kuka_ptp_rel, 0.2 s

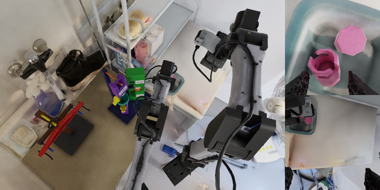R joints -53 90 86 -58 -15 -77, 267 -424 393, 48 -19 -86, 36 -85 39, 83. L joints -52 168 133 -27 4 3, 378 -353 51, 24 -41 -88, -84 -55 3, 47. Camera 71 30 987, 32 -23 -92, -58 -81 0

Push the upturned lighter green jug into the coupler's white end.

R: GRIP(83.7)
L: PTP_REL {A1 -0.06, A2 -0.01, A3 -0.02, A4 0.06, A5 -0.18, A6 -0.05}
L: GRIP(47.9)
